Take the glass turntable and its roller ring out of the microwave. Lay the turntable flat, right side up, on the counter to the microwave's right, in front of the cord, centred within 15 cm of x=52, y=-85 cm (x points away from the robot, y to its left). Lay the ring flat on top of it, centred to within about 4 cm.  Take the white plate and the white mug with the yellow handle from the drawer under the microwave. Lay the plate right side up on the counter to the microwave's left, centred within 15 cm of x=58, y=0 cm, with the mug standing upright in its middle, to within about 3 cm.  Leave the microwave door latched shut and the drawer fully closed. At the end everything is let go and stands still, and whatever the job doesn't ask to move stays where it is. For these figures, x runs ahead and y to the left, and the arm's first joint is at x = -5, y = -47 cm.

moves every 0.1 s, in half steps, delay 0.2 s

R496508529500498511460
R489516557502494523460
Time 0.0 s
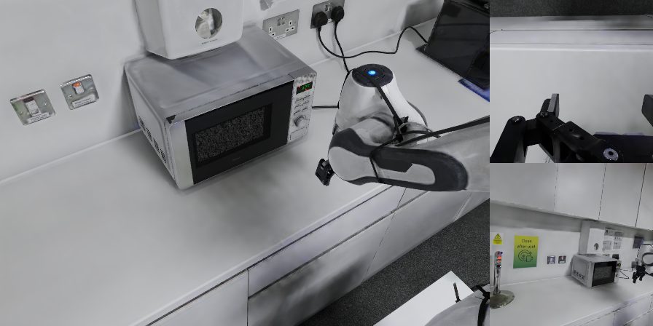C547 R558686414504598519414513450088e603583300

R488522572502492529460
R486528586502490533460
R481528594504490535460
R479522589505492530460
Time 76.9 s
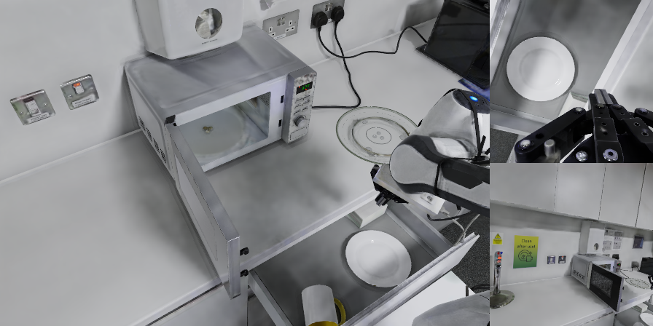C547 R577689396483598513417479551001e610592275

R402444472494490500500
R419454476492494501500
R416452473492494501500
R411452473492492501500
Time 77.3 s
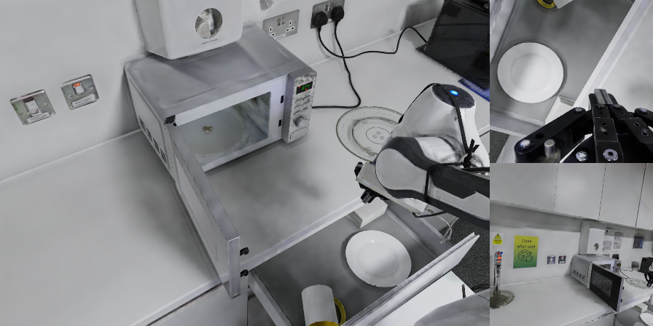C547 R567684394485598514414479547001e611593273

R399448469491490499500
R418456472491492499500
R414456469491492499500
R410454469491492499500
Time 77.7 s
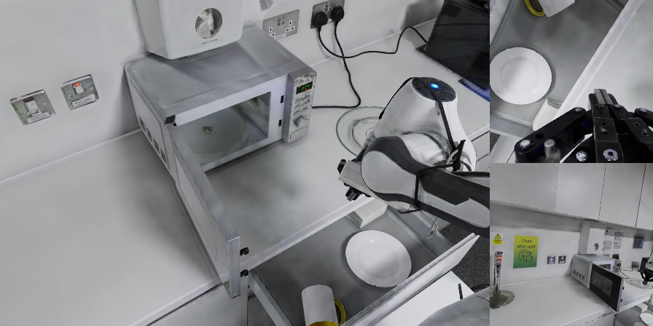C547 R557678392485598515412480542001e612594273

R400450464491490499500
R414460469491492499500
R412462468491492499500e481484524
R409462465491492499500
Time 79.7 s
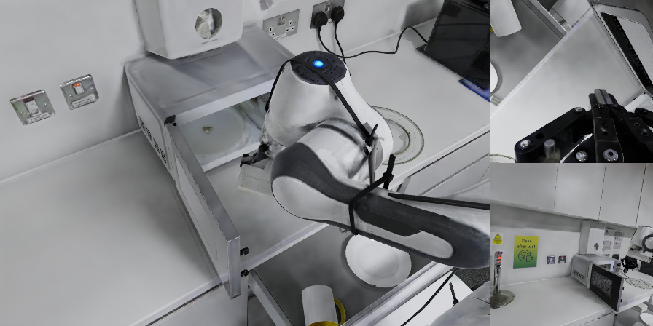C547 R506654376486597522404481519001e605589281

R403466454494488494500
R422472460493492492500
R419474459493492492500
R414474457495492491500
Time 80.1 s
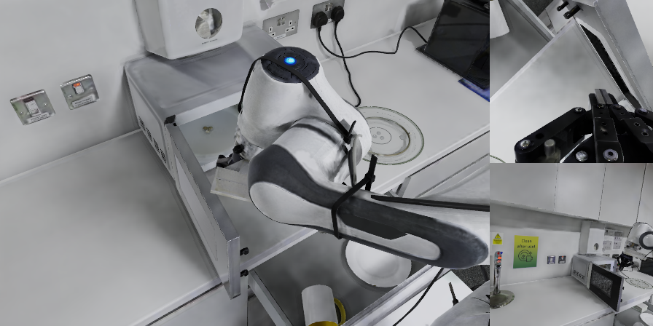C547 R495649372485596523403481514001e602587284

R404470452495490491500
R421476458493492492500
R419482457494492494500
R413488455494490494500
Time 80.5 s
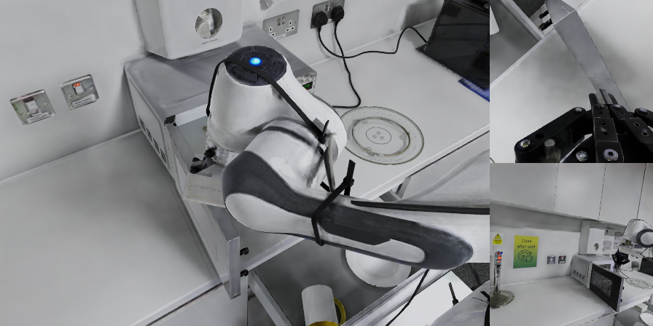C547 R485646367485596524402482508001e598586288

R408492451495490493500
R426526459494492494500
R447556470492496495500
R463568481492498496500
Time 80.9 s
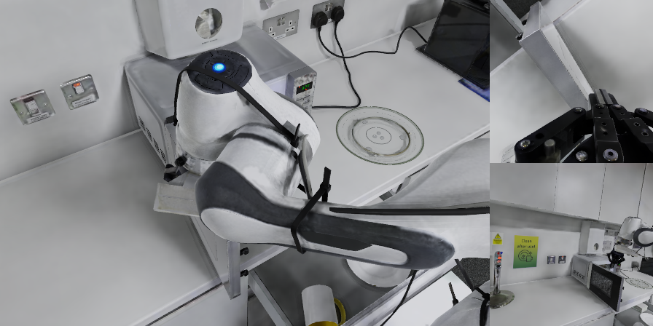C547 R475645363485595526401483503001e594585293

R489578493493500498500
R510584498495500498500
R513564495
R536536504
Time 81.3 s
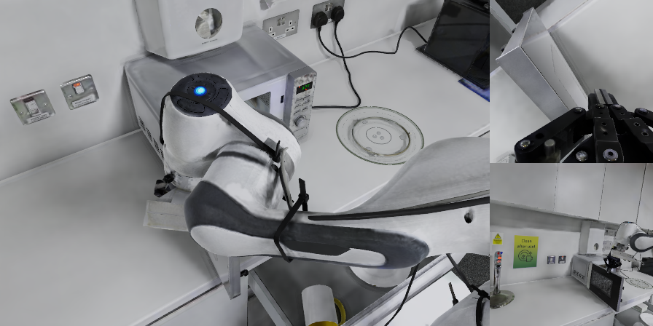C547 R474656363486596524401485503001e592584296

R554510514
R553496511
R562492512
R568494511494496502500
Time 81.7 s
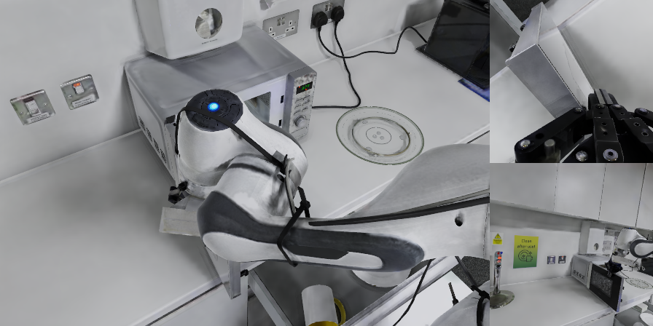C547 R480661368487596525401486504001e594584294

R565498510492496503500
R568500518492496503500
R568500522492496503500
R567502527492496503500
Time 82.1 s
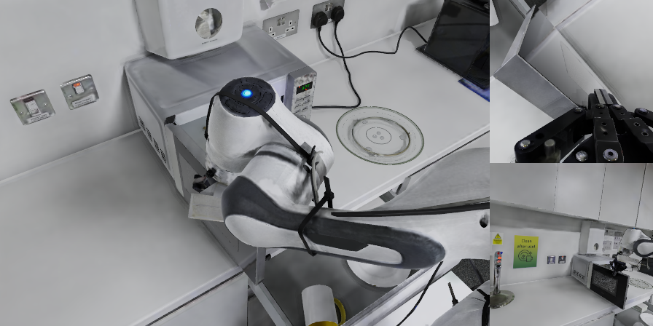C547 R491660374488596526401486504001e598585290

R545502513492496503500
R541502519492496503500
R540502528492496503500
R547502541492496503500
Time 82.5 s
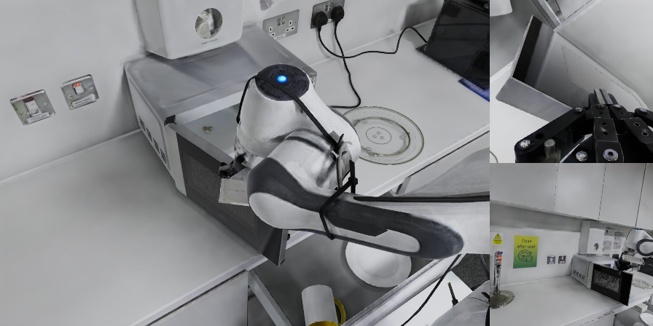C547 R501659380488596526401486504001e601586288

R534502530492496503500
R533502539492496503500
R532502546494496502500
R536502557494496502500
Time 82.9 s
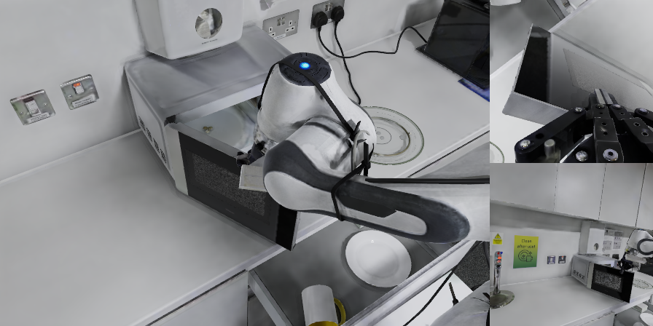C547 R509660388487596525401486504001e603586288

R524502542494496502500
R519504553494496500500
R516506562494496500500
R517506577494496500500
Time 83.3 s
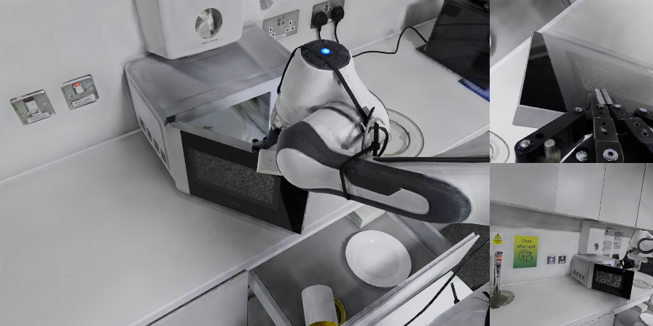C547 R516659396486596525401485505001e602586289

R507502561495496498500
R503500571495496498500
R498498577495496498500
R499498592495496498500
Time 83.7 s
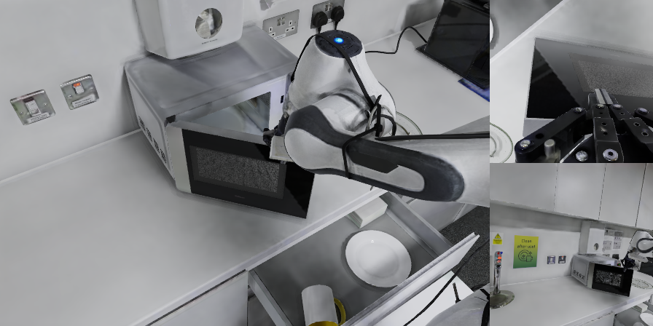C547 R521660405486596525401485505001e601585294

R495498574493496498500
R491500580493496498500
R485500586493494498500
R484500597495494498500
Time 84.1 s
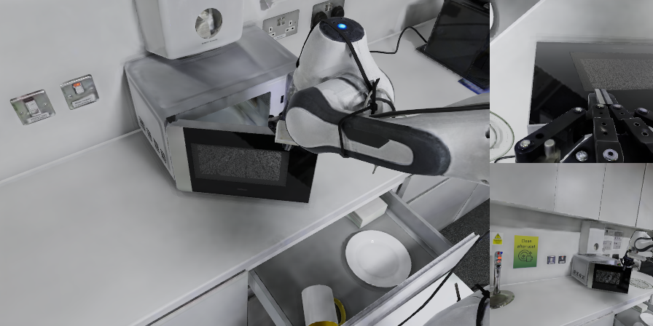C547 R523660416486596524401485505001e598583300

R482500579495496498500
R478502585495496498500
R473502591496496499500
R469502601496496499500
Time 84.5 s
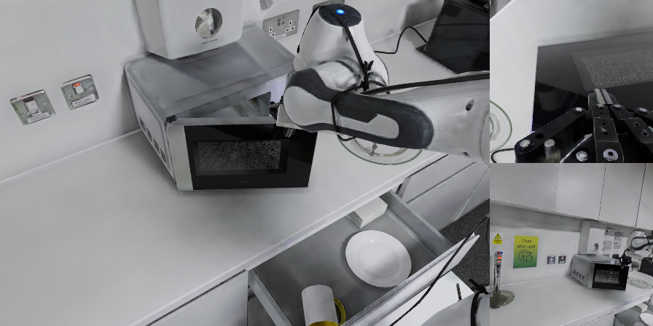C547 R524660427486596524401485505001e594583309

R472502582496496499500
R466504587493496498500
R461504591493496498500
R461502580493496498500
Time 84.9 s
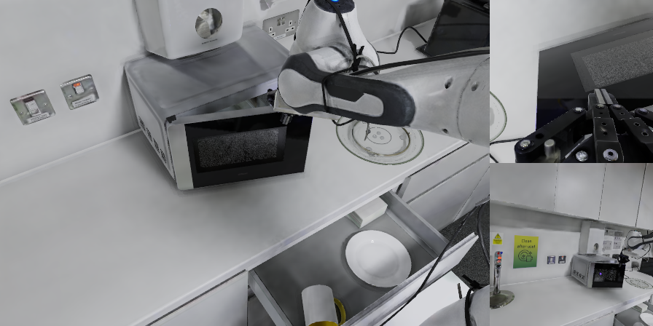C547 R523659438486596525401484505001e591583318

R460504578493496498500
R458506573492496496500
R466506553492496496500
R465506549490496497500
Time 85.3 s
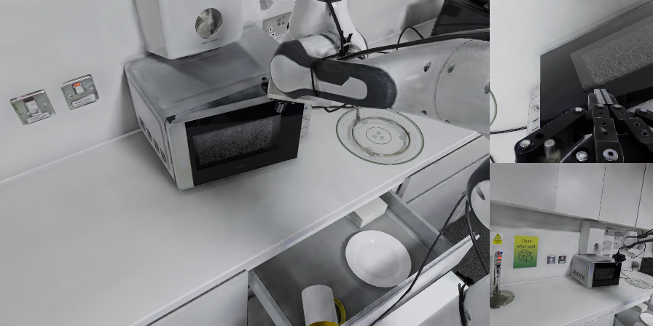C547 R519659449485595526401484504001e587585328

R467506544490496497500
R468504541490496497500
R473506531490496497500
R473506531492496496500
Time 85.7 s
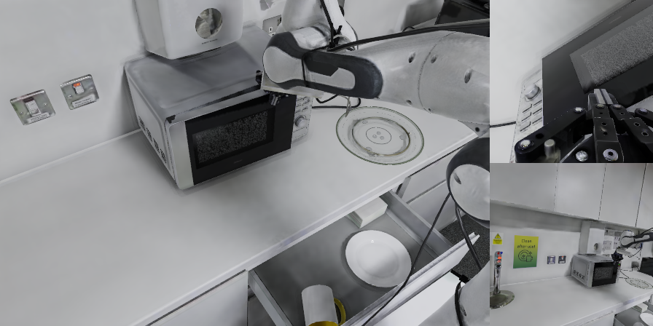C547 R516659455485596526401484504001e585586334

R471504536495496498500
R468504541
R465504545
R465504549
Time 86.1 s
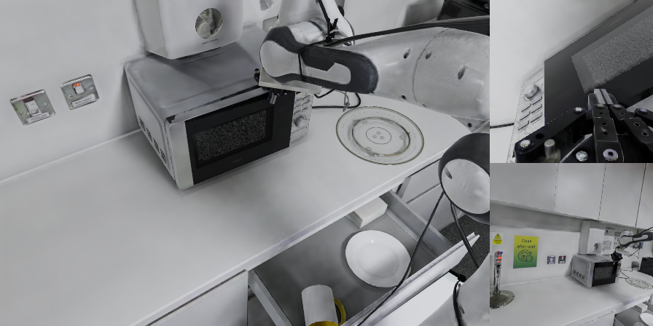C547 R516659456487596523401485504001e584587336

R462504552
R460504555
R462504552
R463504550
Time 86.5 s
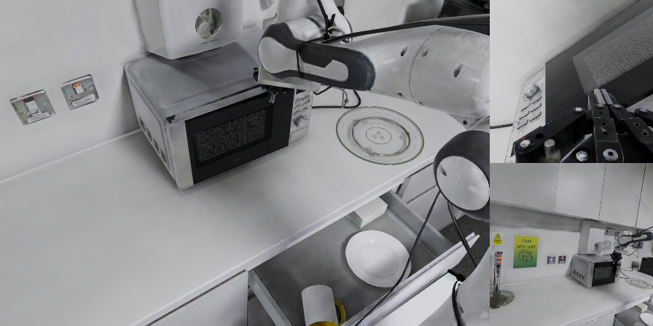C547 R516659457487597522401486504001e583588338

R466504546
R466504542
R468504539
R469504537
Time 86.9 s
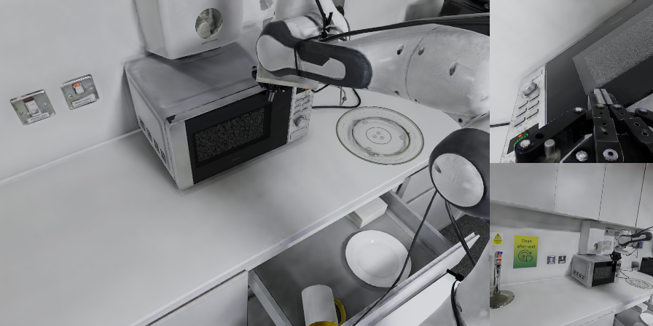C547 R515659458487597522401486504001e583588339

R469504537
R469504537
R485504512
R500504487
R509504473
R528516454499496498500
R544530433497496492500
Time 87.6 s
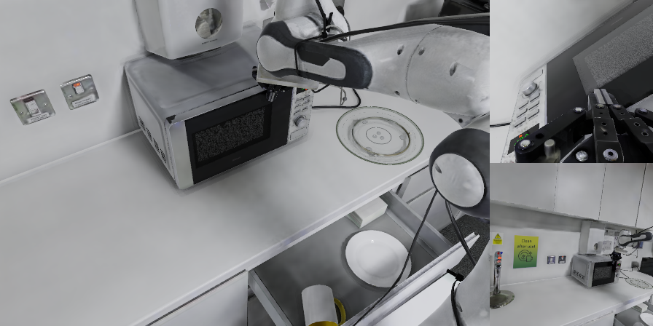C547 R516659458487596523401486504001e583588338

R551538424496494489500
R555546423495492485500
R558554426496492482500
R560558429495490481500
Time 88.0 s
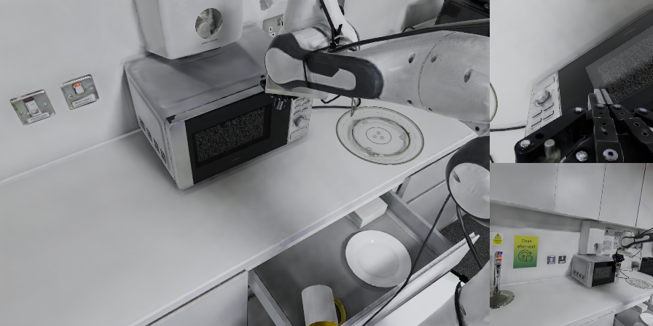C547 R523663450491597522401490503001e586586332

R544546446497492486500
R545546448497492486500
R549548446496490484500
R555554442496490482500
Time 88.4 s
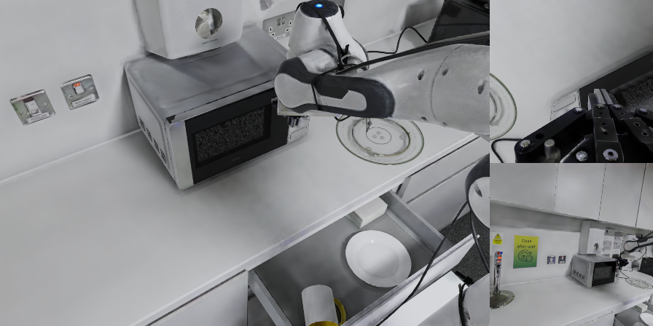C547 R531671443498598521400498500001e588584325

R542540453495492487500
R544542450497490486500
R547544449496490484500
R554550444496488482500
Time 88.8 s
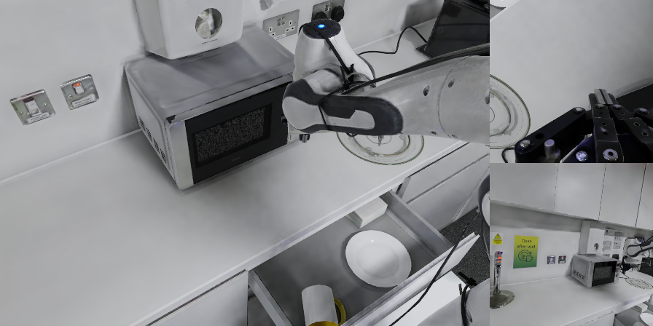C547 R538678436506598520400506497001e590583321

R541540455497490486500
R543540455497490486540
R548544451496490484540
R555550446496488482540
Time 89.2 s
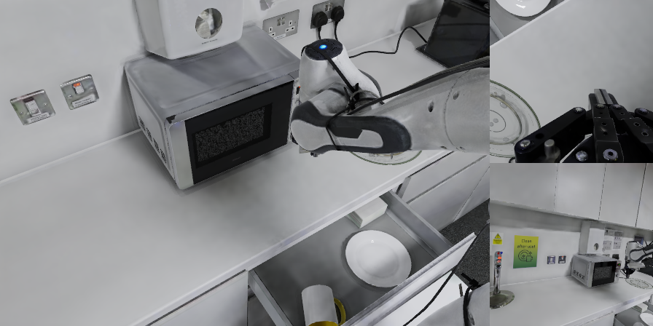C547 R546685430513597519401514493004e592583318

R542538457495490487540
R541540455498490488540
R545542454497488486535
R554550449496486484526
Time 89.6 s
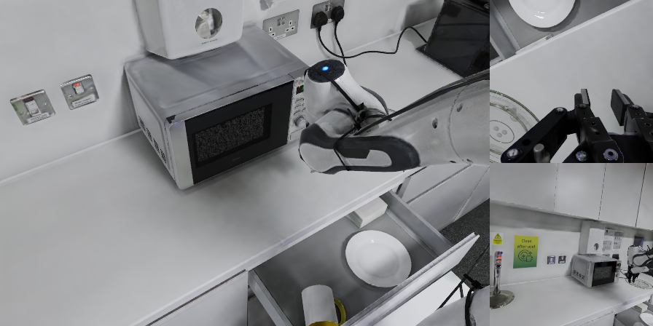C547 R553692424519596518403521489038e593583315

R542536457497490486518
R543536455497488486509
R545538454497488486500
R551544447496486484500
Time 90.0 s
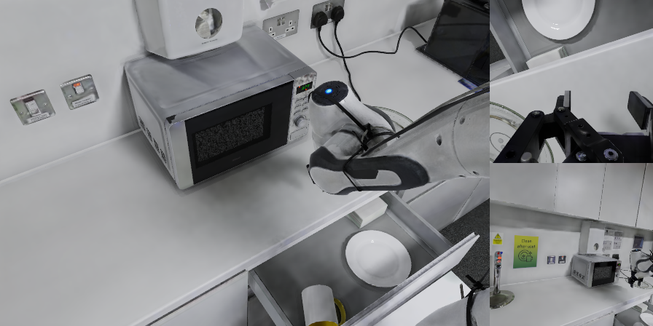C547 R560699417525595518405528484065e594582312

R540534458498488488500
R540538458498486488500
R542542457498486488500
R546552451496484484500
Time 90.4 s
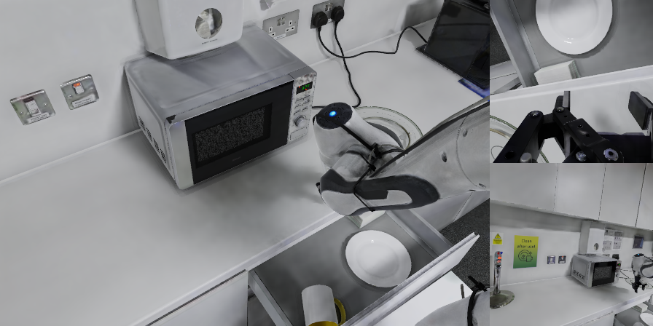C547 R567706411530594519409534478065e595582309

R535540462498488488500
R528548466496486489500
R526556471498486488500
R526570471496484489500
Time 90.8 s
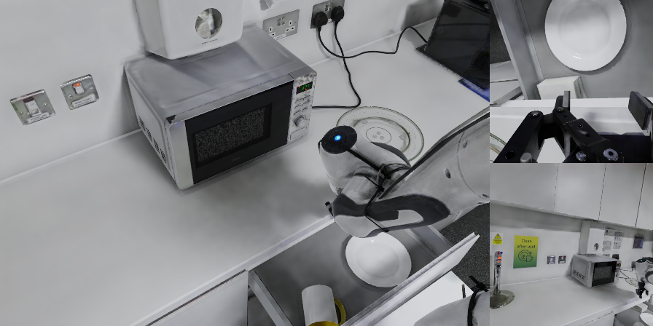C547 R574714405534592519413539470065e595582309

R518558479497490491500
R516564475495490491500
R515568471495488493500
R519578463495486491500
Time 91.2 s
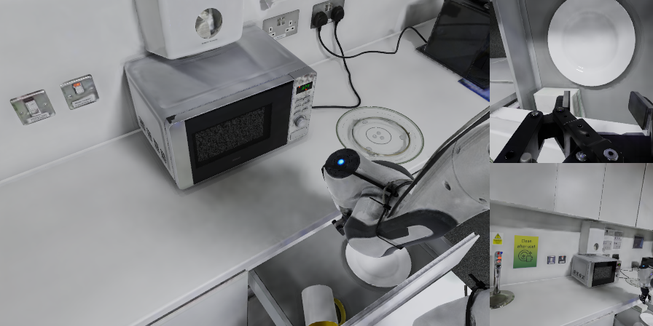C547 R578723400537591521418542462065e594582312

R513562472495490493500
R504564477498496494500
R498564488501500496500
R495566491502502495500
